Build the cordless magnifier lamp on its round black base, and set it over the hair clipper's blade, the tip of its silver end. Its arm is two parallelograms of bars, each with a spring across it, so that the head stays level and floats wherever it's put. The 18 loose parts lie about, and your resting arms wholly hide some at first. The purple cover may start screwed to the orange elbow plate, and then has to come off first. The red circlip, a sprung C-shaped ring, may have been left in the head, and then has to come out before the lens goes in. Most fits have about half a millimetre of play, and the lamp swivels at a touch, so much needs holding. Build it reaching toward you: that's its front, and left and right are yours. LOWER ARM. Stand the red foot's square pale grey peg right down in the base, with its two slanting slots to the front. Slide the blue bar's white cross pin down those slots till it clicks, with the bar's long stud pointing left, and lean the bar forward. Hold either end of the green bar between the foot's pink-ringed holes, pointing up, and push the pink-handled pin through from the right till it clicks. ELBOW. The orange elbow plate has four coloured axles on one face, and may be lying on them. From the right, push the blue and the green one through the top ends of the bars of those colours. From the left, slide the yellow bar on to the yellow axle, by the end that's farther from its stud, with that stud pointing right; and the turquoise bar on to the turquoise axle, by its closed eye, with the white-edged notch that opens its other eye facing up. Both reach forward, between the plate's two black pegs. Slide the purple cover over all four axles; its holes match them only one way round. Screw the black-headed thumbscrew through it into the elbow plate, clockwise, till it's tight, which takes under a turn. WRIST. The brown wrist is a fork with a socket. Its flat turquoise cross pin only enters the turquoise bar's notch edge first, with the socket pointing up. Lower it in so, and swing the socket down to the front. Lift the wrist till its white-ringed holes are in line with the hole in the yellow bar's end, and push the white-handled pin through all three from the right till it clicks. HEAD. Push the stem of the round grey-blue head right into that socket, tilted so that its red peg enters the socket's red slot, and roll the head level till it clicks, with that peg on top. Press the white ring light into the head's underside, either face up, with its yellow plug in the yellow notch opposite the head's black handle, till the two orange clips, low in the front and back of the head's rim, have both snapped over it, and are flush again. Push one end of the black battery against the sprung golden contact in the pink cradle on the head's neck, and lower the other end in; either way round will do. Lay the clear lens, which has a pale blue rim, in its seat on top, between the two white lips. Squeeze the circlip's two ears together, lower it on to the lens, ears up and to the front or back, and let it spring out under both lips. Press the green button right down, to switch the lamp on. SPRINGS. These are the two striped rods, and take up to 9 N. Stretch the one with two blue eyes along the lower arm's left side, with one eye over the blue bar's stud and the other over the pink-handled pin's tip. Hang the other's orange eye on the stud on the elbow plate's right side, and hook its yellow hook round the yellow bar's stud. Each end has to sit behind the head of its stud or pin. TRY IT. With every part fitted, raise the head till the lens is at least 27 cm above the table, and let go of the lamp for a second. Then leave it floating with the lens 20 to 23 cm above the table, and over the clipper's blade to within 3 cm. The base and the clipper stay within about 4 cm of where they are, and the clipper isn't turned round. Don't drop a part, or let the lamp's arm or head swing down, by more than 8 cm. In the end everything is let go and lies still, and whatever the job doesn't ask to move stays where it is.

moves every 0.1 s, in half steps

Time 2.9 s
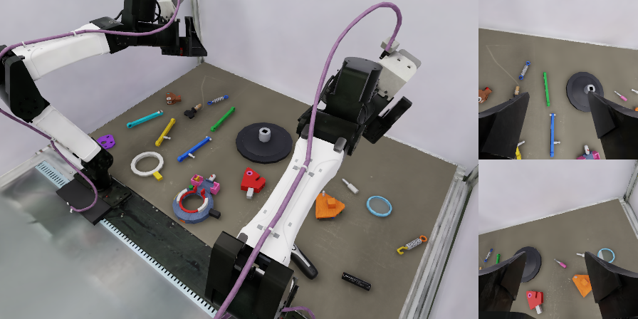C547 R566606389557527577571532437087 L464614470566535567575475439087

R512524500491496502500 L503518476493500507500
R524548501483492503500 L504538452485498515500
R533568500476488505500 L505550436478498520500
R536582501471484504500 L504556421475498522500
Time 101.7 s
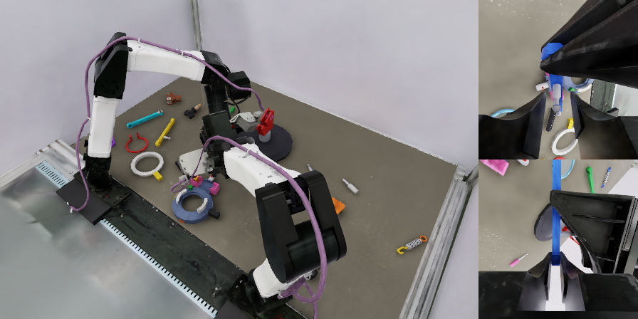C547 R496657406491571570470431566011 L485661408522576439447457427031

L500502500498500500464
L500502500498500500476
L500502500500500500490
L500502500500500500490
L500502500500500500490
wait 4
R500500500500500500518
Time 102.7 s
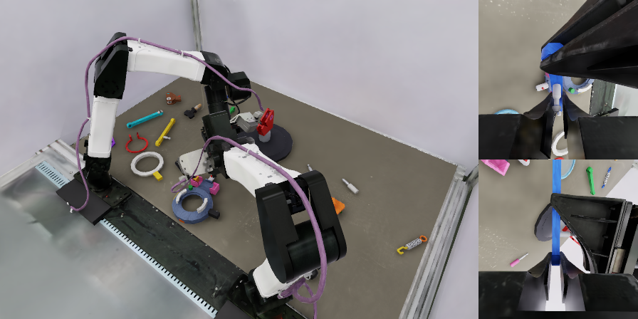C547 R496657406491571570470431566011 L485662408522576439447457427012

R500498500500500500518
R500498500500500500516
hold
hold
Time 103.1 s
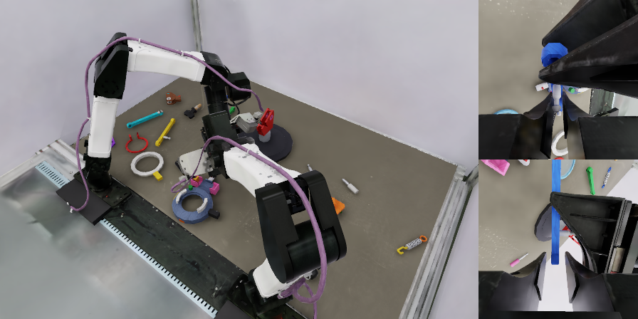C547 R496657406491571570470431566027 L485662408521576439447456427012

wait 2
R503486486
R504472472
R506458460
R505454454
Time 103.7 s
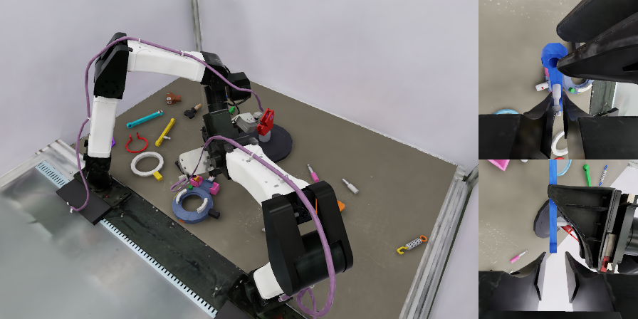C547 R497651403490570571471430565027 L485662408521576439447456427012

R503474464
R503498476493500496500
R503516486491502494500
R502518492493500494500
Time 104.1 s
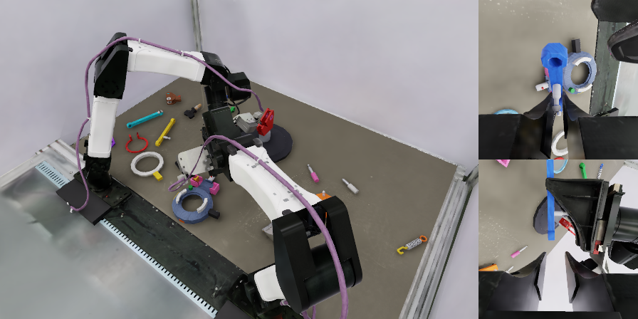C547 R498648399490570571471430565027 L485662408521576439447457427012

R501514496495500497500
R498512498
R498512498
R498510500
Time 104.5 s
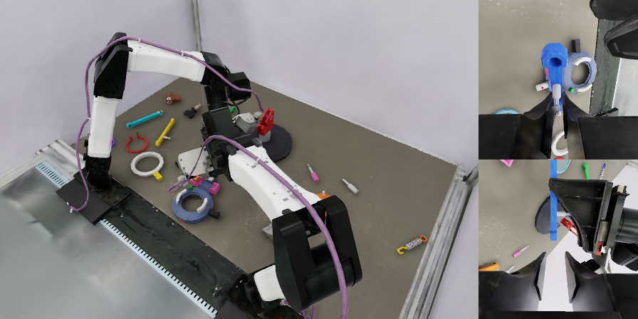C547 R498649399490571570470431566027 L485662408521576439447457427012

R500508500
hold
hold
hold
L493490523504490489490
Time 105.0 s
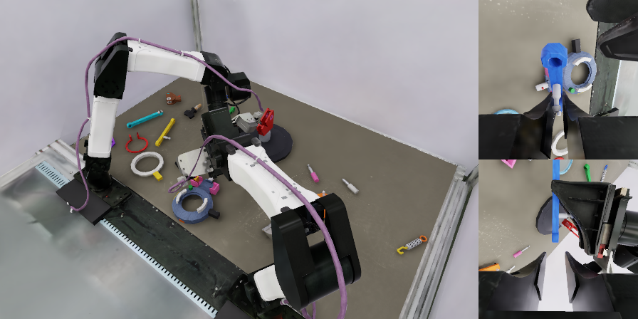C547 R497649399491571570470431566027 L485662408522576439447457427012

L487482544509482477490
L477474563513474468490
L477466573514470460490
L483470572517470458490
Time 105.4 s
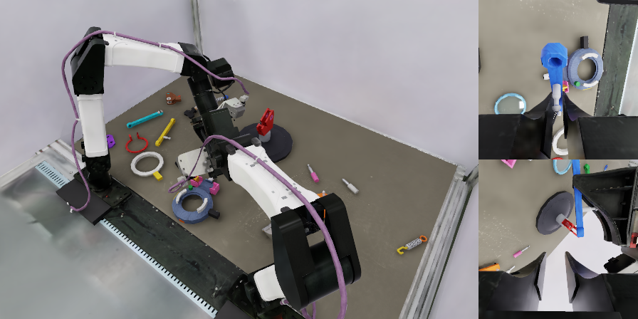C547 R497649399491571570470431566027 L479657416540575447451469419012

L486478567517472458490
R511508517495504513500 L489482565514472460490
R522514533490506529500 L491482565514472460490
R529520547487506542500 L493478566515472458490
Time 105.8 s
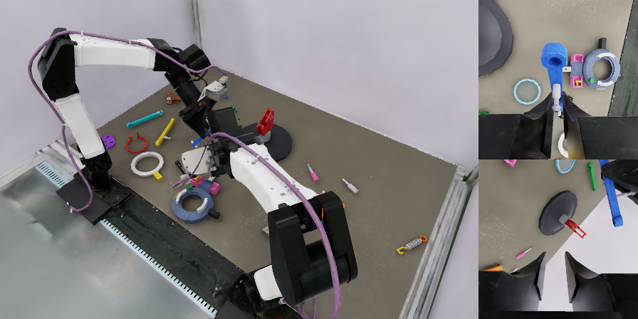C547 R501652401490573567475433570027 L474653425560570461460484410012

R527514557488506551500 L492476568515474456490
R513508558490502557540 L493472564513476456490
R502502562494500560540 L494470562513476454490
R502502562494498560540 L494468560513478454490
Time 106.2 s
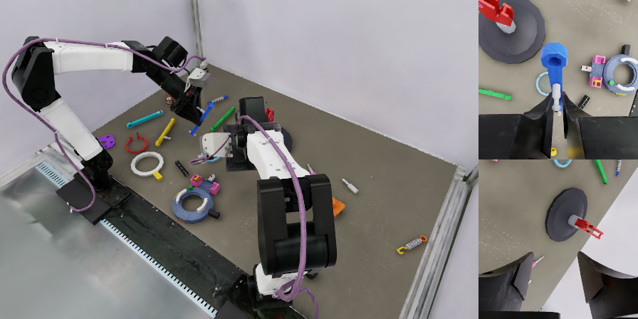C547 R509657408479575562496436577068 L469649435577560478473499404012

R502502562494498560520 L494468560514478452490
R504500560494498560515 L494464562514478452490
R504498560494500560505 L494462562514480452490
R505498558494500560500 L494460562516480452490
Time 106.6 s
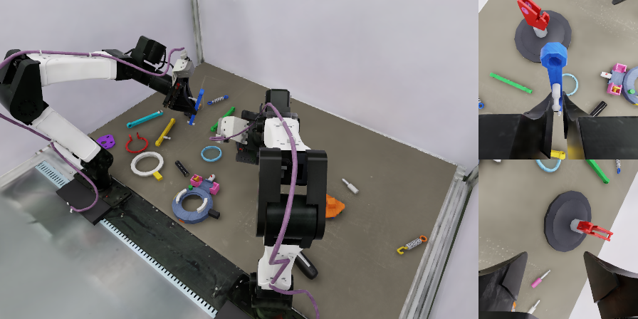C547 R514661418462571559518444580085 L463646445590543497491511401012

R506498558494500560500 L492458562518480453490
R507498557494500562500 L499468543514488462490
R509498557494502562500 L507476524509496473490
R509498555494502562500 L514482509506504483490
